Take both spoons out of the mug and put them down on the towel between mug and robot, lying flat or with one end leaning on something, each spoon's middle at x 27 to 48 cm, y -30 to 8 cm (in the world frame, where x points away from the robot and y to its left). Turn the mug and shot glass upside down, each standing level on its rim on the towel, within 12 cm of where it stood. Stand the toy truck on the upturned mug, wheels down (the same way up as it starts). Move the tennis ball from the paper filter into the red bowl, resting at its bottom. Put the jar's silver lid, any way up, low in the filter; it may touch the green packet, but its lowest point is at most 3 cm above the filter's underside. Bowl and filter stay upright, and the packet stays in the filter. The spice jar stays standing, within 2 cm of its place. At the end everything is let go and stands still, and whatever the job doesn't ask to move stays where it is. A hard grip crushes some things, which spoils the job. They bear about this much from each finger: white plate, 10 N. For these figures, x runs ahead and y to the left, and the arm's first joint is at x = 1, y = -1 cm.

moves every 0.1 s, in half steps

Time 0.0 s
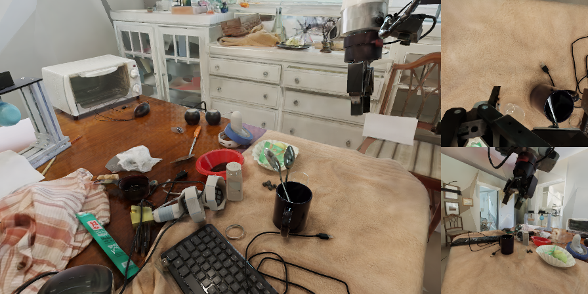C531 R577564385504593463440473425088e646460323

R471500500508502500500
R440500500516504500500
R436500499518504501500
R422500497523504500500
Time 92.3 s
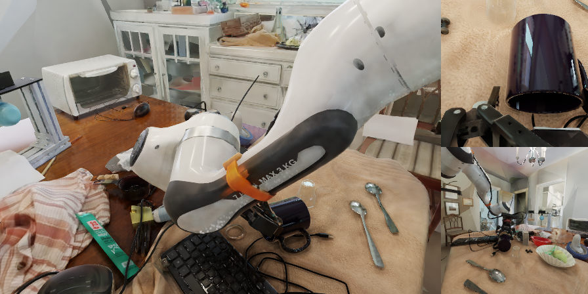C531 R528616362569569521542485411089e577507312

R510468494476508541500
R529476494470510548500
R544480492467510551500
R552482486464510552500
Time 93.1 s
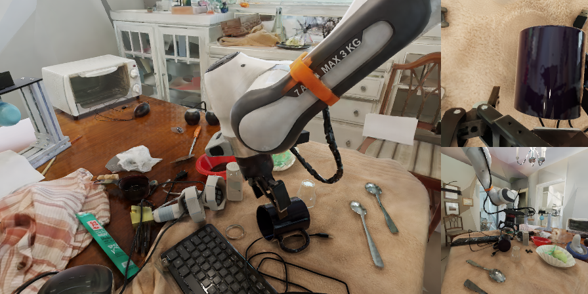C531 R530612366529596497541485410089e597480321

R548490476468508555500
R545490481470508556500
R544494485472508554500
R541496489474508555500
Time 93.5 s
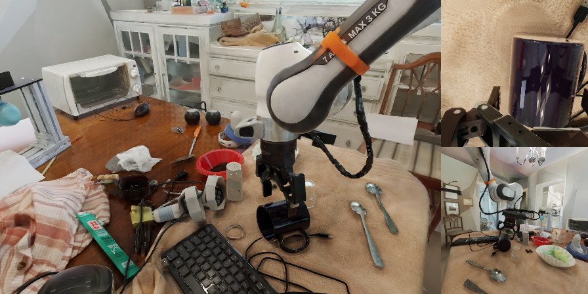C531 R533611366503598482540482410089e608473325

R540498491477506554500
R539500494478506554500
R538500498479508552500
R535500502482508549500
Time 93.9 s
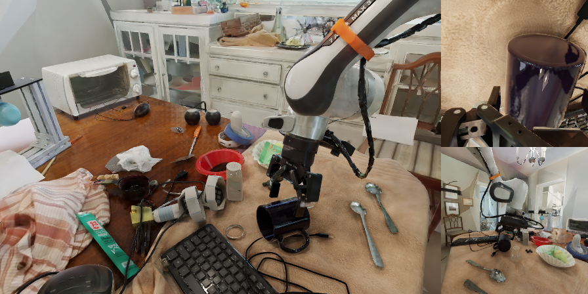C531 R536612366477592469541480411089e614471329

R531498502490506537500
R529498502491504533500
R524498496490504535500
R523498494488504534500
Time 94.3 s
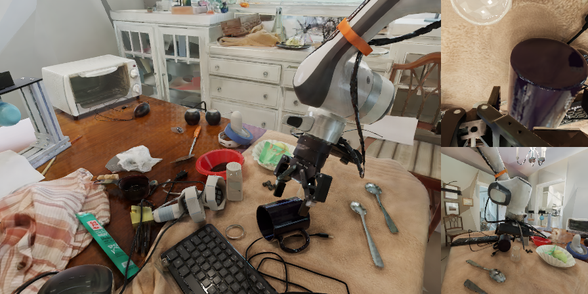C531 R538613367463586465541481411089e616470332

R526498497489504532500
R525498499489504530500
R521500498492504523500
R516502496496502515500
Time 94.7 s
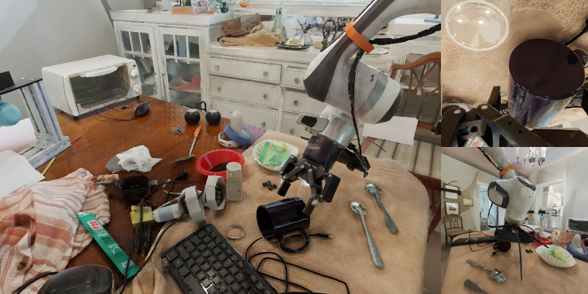C531 R540613368451578461541482411089e617470335

R512504493500500508500
R510504493
R509504490
R512504495
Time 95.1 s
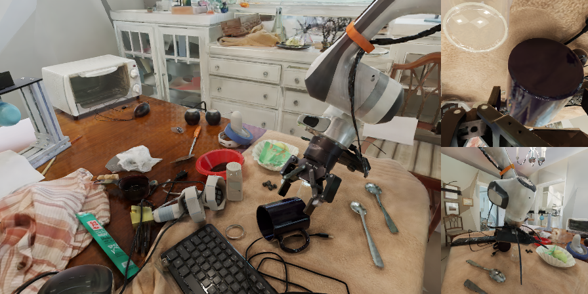C531 R540613367449577461542482411089e618470335

R512504495
R511502499
R508500502
R505498504
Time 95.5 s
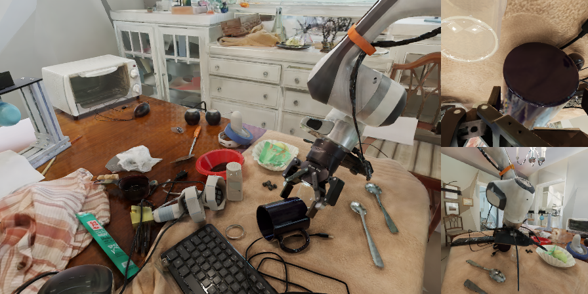C531 R541614367449576461542483411089e618470335

R503496505
R501496502
R499496502
R498496499
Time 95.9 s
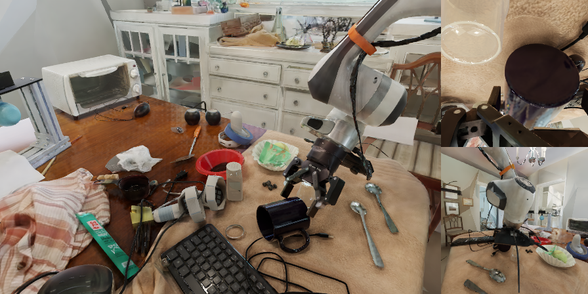C531 R541613367448576461542483411089e618470335

R498496499
hold
hold
hold
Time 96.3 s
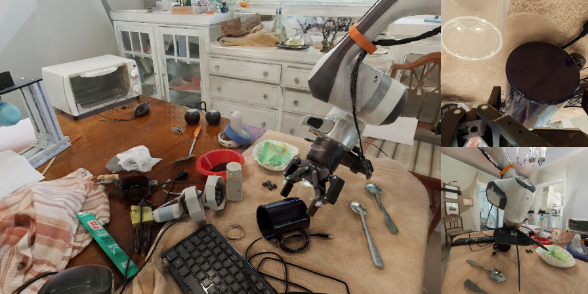C531 R541613367448576461542483411089e618470335

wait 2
R499518496498504499500
R500534494498508499500
R491542489500506500500
R485552487
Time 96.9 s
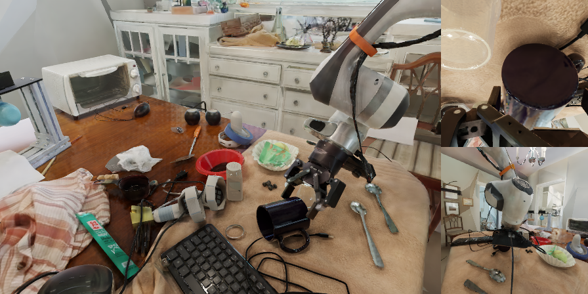C531 R541614366446575462539482410089e618470335

R484546491
R486536498
R487528503
R486522506
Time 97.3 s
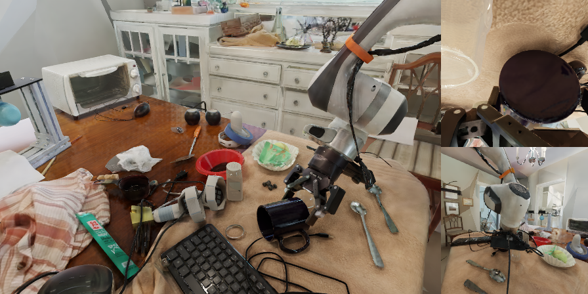C531 R541617364446575462539482410089e616471336

R486522506
R486522506
R488520507501500498460
R490516507501500498460
R494508507500500500460
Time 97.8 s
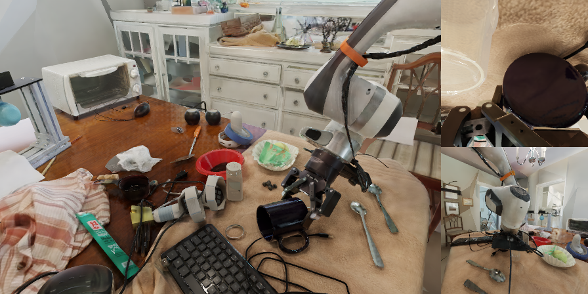C531 R540619365447576462539483410083e614473336

R498500506500500500460
R498500506500500500460
R499500504500500500460
R501500504
R501500504
R501500504
R501500504
R501476504501500498490
R501450504501502496490
